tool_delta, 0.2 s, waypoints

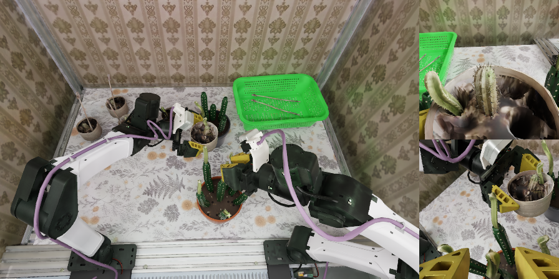R 58 511 254, -70 47 54, 69 27 67, 36. L -12 606 400, 97 24 2, 1 1 -100, 83. Camera 840, 1 84 54, 100 -2 0

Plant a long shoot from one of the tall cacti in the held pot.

R488501508501496499495 L500500500500500500489
